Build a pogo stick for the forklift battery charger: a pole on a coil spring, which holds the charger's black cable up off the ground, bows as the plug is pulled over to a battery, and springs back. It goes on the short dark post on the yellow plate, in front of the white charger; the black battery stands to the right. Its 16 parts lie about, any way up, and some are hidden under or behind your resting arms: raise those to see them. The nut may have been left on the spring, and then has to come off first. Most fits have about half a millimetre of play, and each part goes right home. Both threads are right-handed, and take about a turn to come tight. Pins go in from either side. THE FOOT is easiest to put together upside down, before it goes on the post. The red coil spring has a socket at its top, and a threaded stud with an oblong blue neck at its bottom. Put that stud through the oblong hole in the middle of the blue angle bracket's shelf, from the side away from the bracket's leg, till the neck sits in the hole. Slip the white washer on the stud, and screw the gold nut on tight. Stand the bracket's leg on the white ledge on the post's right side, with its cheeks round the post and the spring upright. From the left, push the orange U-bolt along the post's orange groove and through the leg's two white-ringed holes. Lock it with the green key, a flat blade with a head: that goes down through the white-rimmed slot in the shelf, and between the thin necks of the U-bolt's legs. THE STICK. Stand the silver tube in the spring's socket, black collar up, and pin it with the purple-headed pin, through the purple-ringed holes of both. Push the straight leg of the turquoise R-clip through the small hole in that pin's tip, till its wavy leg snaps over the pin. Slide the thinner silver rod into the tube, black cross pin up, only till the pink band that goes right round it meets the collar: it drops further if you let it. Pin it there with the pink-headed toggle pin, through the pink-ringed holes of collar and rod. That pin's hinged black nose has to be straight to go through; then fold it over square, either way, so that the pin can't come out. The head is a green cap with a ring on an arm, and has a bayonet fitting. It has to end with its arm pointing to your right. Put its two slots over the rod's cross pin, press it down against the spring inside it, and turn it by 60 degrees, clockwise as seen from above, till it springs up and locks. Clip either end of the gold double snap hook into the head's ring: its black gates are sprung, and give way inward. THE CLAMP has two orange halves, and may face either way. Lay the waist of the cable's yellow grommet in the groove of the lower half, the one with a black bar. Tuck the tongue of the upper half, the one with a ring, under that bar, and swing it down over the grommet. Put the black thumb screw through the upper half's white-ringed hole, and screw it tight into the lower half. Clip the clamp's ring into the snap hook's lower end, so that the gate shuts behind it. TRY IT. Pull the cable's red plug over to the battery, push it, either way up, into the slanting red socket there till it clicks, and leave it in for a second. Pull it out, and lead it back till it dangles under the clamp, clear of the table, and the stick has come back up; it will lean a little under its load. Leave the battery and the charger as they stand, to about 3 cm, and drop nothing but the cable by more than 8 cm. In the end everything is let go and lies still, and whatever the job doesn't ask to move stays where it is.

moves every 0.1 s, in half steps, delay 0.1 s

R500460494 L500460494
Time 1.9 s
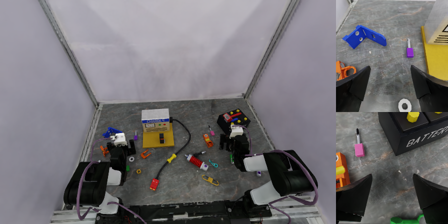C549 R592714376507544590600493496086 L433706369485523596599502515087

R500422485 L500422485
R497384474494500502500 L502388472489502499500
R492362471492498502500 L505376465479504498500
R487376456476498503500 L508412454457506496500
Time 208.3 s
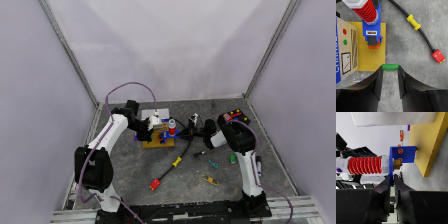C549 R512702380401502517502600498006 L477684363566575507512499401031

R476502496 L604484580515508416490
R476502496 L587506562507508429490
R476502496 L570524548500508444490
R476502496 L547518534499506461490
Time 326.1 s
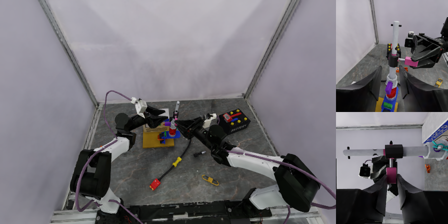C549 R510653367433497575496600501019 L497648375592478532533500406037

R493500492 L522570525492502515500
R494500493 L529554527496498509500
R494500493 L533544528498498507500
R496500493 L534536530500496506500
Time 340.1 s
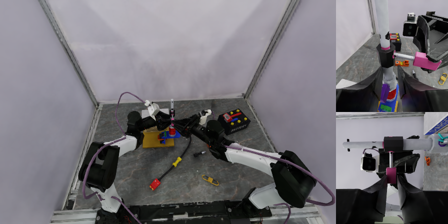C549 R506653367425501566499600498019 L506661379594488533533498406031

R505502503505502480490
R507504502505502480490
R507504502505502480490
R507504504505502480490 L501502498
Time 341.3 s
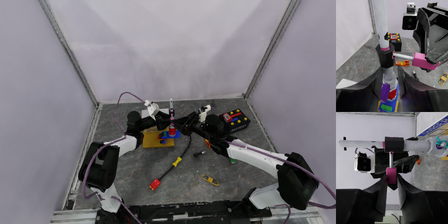C549 R505653367424511564513599500019 L506661379594488533533498406031

R506502505
R504502505
R504502505
R504502505
R504502505
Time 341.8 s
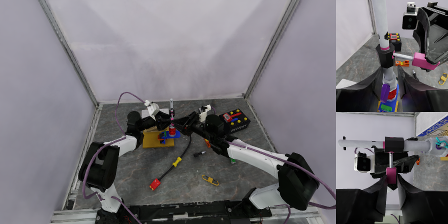C549 R506653367424511564514599500019 L506661379594488533533498406031

hold
R499500496 L497502503
R496500495 L497502503
R496500495 L497502503
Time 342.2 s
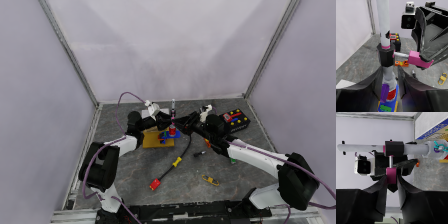C549 R506653368426511567514599500019 L507661379594488532532498405031

R498500499501496498490 L497502503
R497500505500496494490 L497502503
R498500509500496492490 L497502503
R498500513501494487490 L497502503
R496500516500494485490
R492500515500492485490
R488500510499492490490
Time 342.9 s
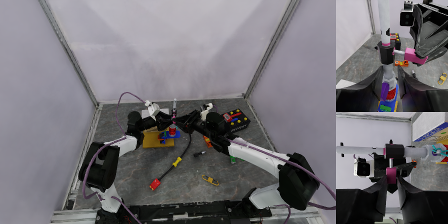C549 R508653370427514567519598500019 L507661379594488532532498405031

R487500506500492494490
R488500501501492496490
R487500499501492498490
R488500501499492498490
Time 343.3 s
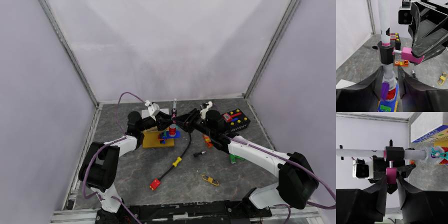C549 R508653371427516567521598500019 L507661379594488532532498405031

R488500501499494498490
R490500501
R493500498
R495500497
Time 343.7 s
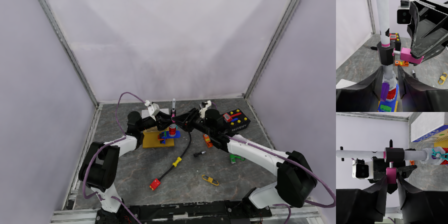C549 R507653371426517565522598500019 L506661379594488532532498405031

R497500497
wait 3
R499500504499500498490
R498498509500500494490
R498498515500500492490
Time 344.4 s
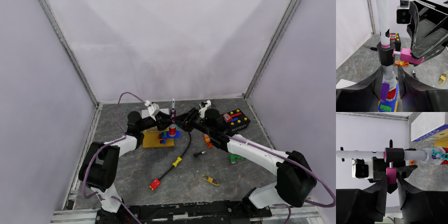C549 R507653371426517565523597500019 L506661379594488532532498405031

R499500519502500491490
R502500520502500491490
R504500522502500491490
R506500519502502493490 L503500497
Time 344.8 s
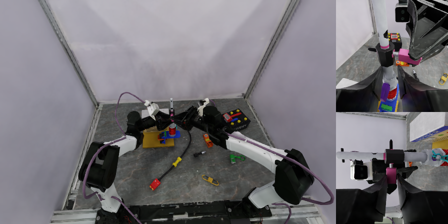C549 R505653373425521563527596500019 L506661380593488534534498406031

R507500517503504495490 L505500494
R508500514503504497490 L505498494
R508500514503506497490 L505500494
R508500514504506499490 L505500494
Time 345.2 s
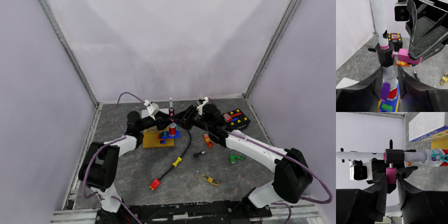C549 R505653373425523562528596499019 L505661380593488534534498406031

R509500516504506499490 L505500494
R508500514504506499490 L505500494
R508500514504506499490 L505500494
R508500514504506499490 L505500494
R508500514504506499490 L505500494
R508500512 L505500494
R508500512 L505498494
R508500512 L503500495
R507500510 L503500495
R507500510 L503500495
R508500512 L503500495
R508500512 L503500495
R507500510 L503500495
R507500510 L503500495
R507500510 L503500495
R509498510502504501490 L503500497
R510498507502504506490 L503500497
R514496504502504508490 L503500497
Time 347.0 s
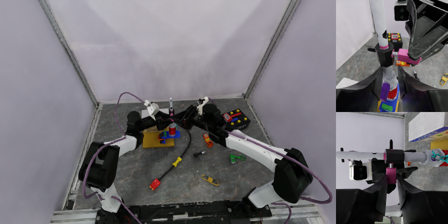C549 R505653373425523562529596500019 L506661380593488534534498406032

R515496502501506510490 L501500498
R514496506501506516490
R513498511500506521490
R514498513500506521490
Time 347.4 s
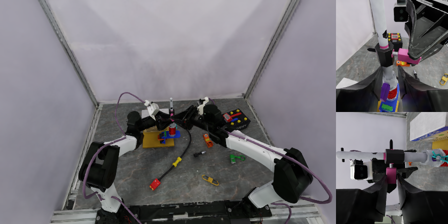C549 R506653373424520561526597501019 L506661380593488534534498406032

R513498515499508517490
R511500518498508515490
R510500520499510513490
R510500520499510513490
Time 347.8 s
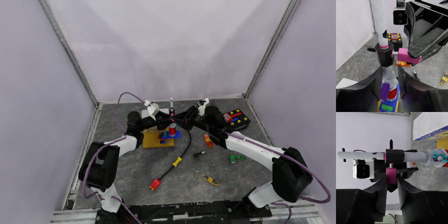C549 R506653373422516560520598500019 L506661380593488534534498406033

R511500518500510508490
R511500518500510508490 L501500496
R511500518502510506490 L501500496
R511500518502510506490 L501500496
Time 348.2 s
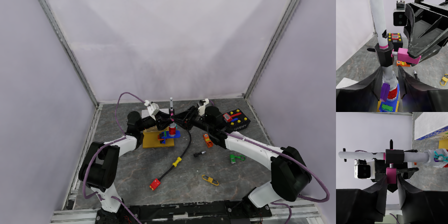C549 R506653374421514560518598500019 L506661380593488535535498406033

R511502518501510504490 L501500496
R513500515501510504490 L501500496
R513500515501510504490 L501500496
R513502515501510504490 L501500496
R513500515501510504490 L501500496
R513502517501510504490 L501500496
R511502516501510504490 L501498496
R513502515501510504490 L501500496
R512500511499512504490 L501500496
R510500505499514504490 L501500496
R508500500497516505490 L501500496
R507500494497518505490 L501500496
R507500490495520504490 L501500496
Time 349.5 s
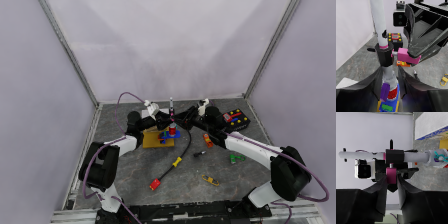C549 R506653374421514560517599500019 L506661380593488535535498406033

R506500486495520504490 L501500496
R507500488495516504490
R505500490495514504490
R502500487494508500490 L496498509500494500500
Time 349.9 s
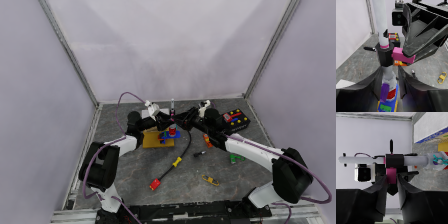C549 R506653374425514565517598499019 L506661379594488531531498405033

R504500491493506498490 L496498509500494500500
R504500493492506494490 L496498507500494500500
R505500494493506492490 L496498507500494500500
R505500496492506488490 L496498507500494500500
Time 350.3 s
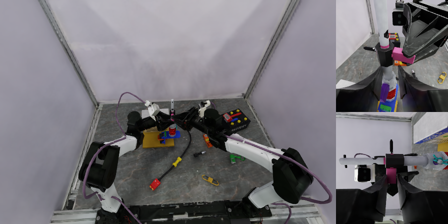C549 R506653374426514566518598499019 L506661379594488531531498405033

R506500500492506488490 L496498507
R506500500494506487490 L496498507
R507500502494506487490 L497498505
R507500504494506487490 L497498505
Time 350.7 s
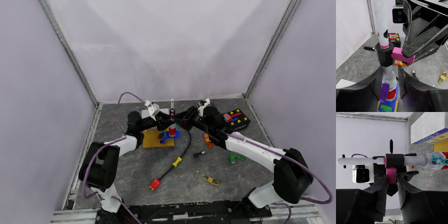C549 R506653374427519565523597499019 L506661379594488532532498405033

R508500506494506487490 L497498505
R509500508494506487490 L497498503
R509500510494506487490 L497498503
R509500508495506491490 L497498503
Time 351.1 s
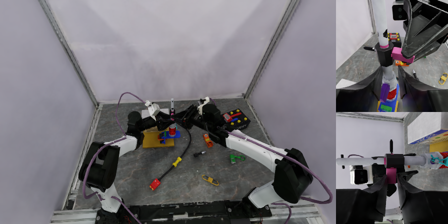C549 R506652375428524565529596498019 L506661379594489533533498406033

R508500506496506495490
R510500505497508497490
R510500505498508499490
R510500505498508499490
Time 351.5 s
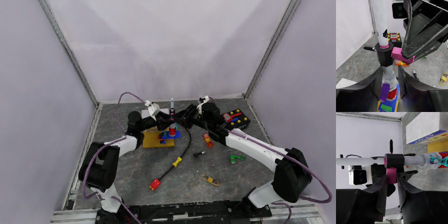C549 R506652375428526564532595497019 L506661380594489534534498406033

R508500506498508499490
R508500506498506499490
R508500506498506499490
R507500504498506501490
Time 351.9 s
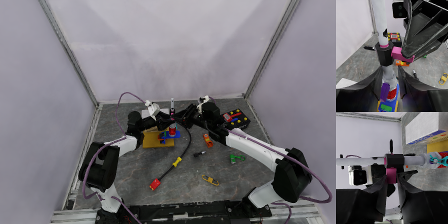C549 R506652375428527565532595497019 L506661380594489534534498406033

R507500504
R507500502
R505500503
R505500503
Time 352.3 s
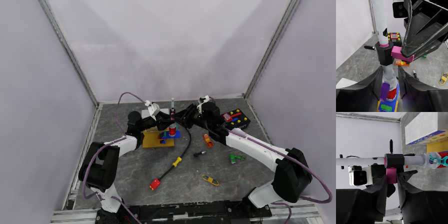C549 R506652375429527565532595496019 L506662380593489534534498406033

R504500501
hold
hold
hold
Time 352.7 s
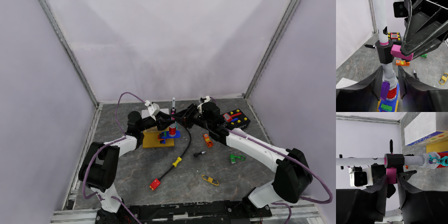C549 R507652376430527566532595495019 L506662380593489534534498406033

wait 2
R501502496504500499490 L499498498502500499505
R500502492506500500490 L499496498502500499505
R499502488508498500490 L489498497
R496502485508496500490 L477498498
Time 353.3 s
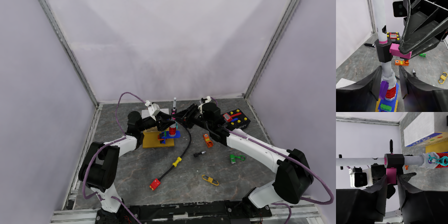C549 R508653376431527568532595495019 L506662379594489532532498405037

R492500488506496500490 L466496497
R490500488506494498490 L463494494499498498500
R488500487504494499517 L467482501499504498527
R485500485504492499517 L472474510499508498527
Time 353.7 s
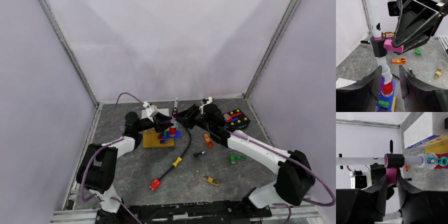C549 R509653376433525570532595496020 L504661375596489527527499404041

R517500458501488496517 L481466514499514498540
R536494417496476495500 L491452519501518498524
R563522401483466486500 L497454526501514498517
R574544404472458477500 L500472529498508499500
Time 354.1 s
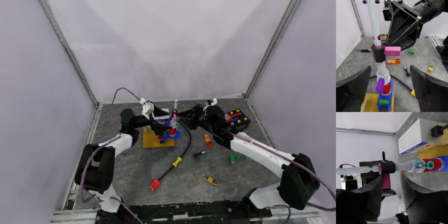C549 R517655376441529575536593493036 L502654373598489514514502401085

R568560412465448473500 L504490534491500498500
R559584410456442469500 L505494538491492498500
R555588401452438472500 L504498543491488496500
R554574399455438475500 L500504544489486497500
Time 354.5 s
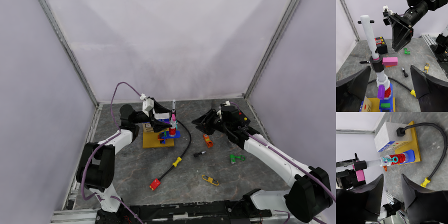C549 R537667372446551567554582480036 L503650372599489506507504400086

R554560405457440481500 L500506542489486497500
R554556412460442483500 L500508542489486497500
R555554416458442485505 L500508542491484496500
R556554419459444487505 L500508544491484496500
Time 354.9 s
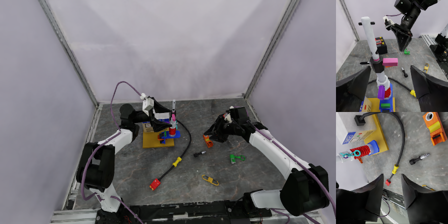C549 R552680365451572549570566472036 L503650372599489506506504400086

R557550425459448489505 L499508540491484496500
R557548430459450489500 L497504534493486498500
R558550435461454488500 L496500524497488497500
R561550445463456486500 L496494514499492498500
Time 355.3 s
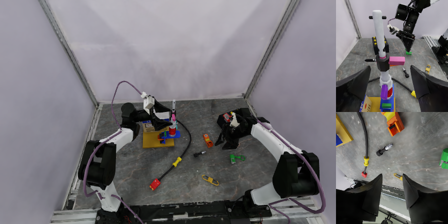C549 R571696355463590520586542471042 L503652376599489510510499401086

R565554452462460484500 L498496507
R567556458461462482500
R565560465461464482500
R564562469461466480500
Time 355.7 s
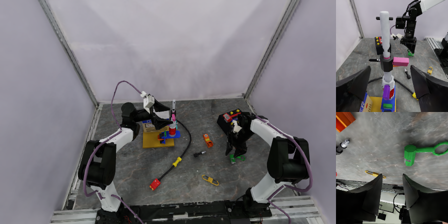C549 R585707349477597498595522477042 L503651377598489514513498401086

R532536482473476491500
R501510496487486504500
R476486505498494513500
R463480511501498518500
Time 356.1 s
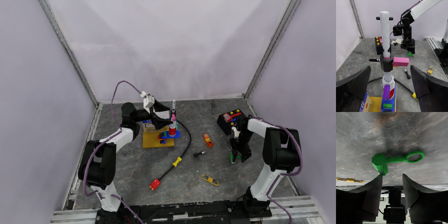C549 R598717344496598480599502488042 L503651377598489514513498401086

R457480510500500523500
R455480511500502523500
R455482509500502523500
R456488500498502521500
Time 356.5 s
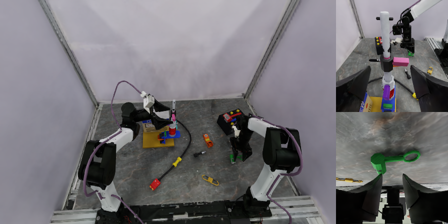C549 R599716346497598480599501489042 L503651377598489514513498401086

R462494497497502520500
R468498497499502517500
R475500501499502513500
R484500503500502508500
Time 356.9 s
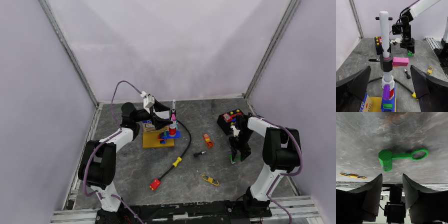C549 R595715345490597479599507489042 L503651377598489513513498401086

R490502503
R497502503
hold
R502502501
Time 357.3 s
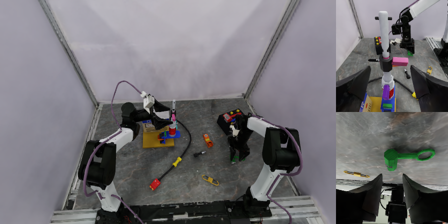C549 R593714345487597480599511489042 L503651377599489513513498401086

R502502501
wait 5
R500514500506502500500 L506498500
R496526499511502503500 L510496499
R493536498511502503500 L515494500
R491538490509502504500 L519494501
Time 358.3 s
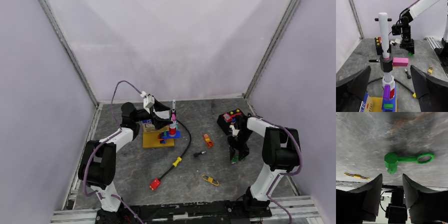C549 R593716346487597481599511489042 L503651377599489513513499401086

R492532494509502504500 L523496500
R493530498509502504500 L523498502
R493520498507502502500 L516500504496496499500
R493512496 L514500504494496500500
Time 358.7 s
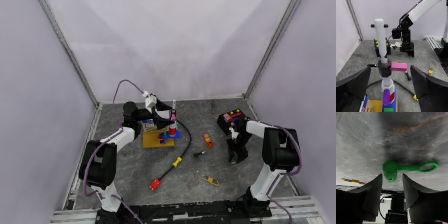C549 R593721346487598484599511488042 L506650376599488511511501401086

R494508493 L516500504494496500500
R493506492 L520498505494496500500
R495506489 L523496502494496500500
R494506487 L522496504496496499500
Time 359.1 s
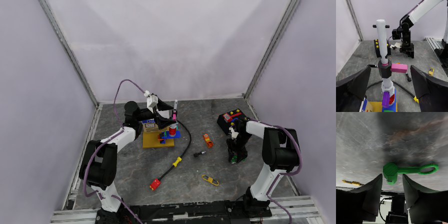C549 R593722346487598485599511488042 L507649377599488511512501401086

R495504489 L521498502494496500500
R496500495 L517500501494498500500
R498496501 L513502502494498500500
R499494502 L509506502492498500500
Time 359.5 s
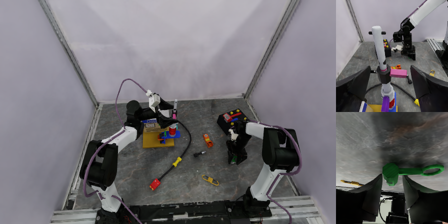C549 R592723344486598483598512487042 L510648377599488511512502401086

R499494502 L506506505492496500500
R501496502 L506508505492496500500
L505506503492496500500
L505506503494498502500
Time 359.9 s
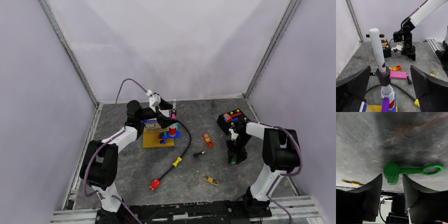C549 R592722345486598485598513488042 L510648377598488512513502401086

L502506501
L501506498
L501506498
L501506496
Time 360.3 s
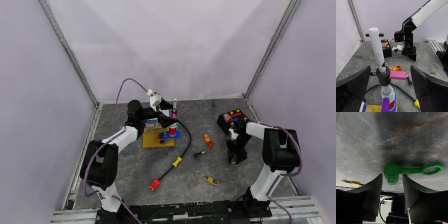C549 R592722345486598485598513488042 L510648377598488514514501401086

L501504496
L499504496
L499504496
L501504496
L499504496
L490508495
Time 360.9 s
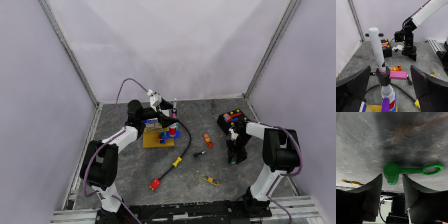C549 R592722345486598485598513488042 L511648377598488514514501401086

L479512493
L469516492
L462518490
L456524492
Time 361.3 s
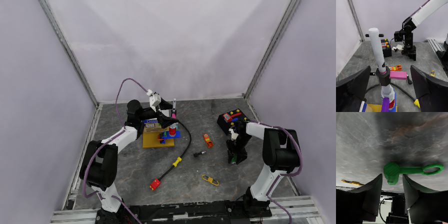C549 R592722345486598485598513488042 L509648377598488514514501401086

L458528491
L468532490
L479538492494502500500
L485534492494502500500
